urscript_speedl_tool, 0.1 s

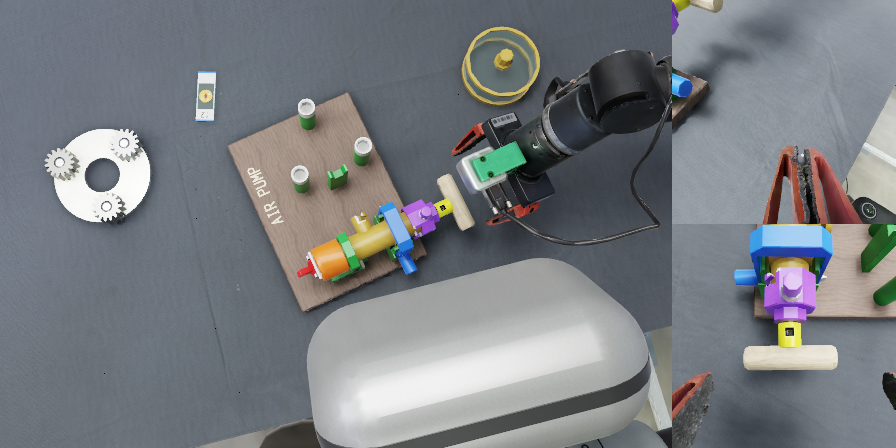R 180 892 210, -49 85 -21, -42 -2 91, 87. L 122 960 -16, 57 51 64, 75 0 -66, 3. Camera 1037, 0 98 17, 100 0 0

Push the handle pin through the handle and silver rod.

speedl(in_tool([0.000, 0.000, 0.000, 0.00, 0.00, 0.00]), a=5) # right
rq_move(9) # right
speedl(in_tool([0.009, 0.046, 0.003, -0.22, 0.07, -0.10]), a=5) # left
rq_move(255) # left
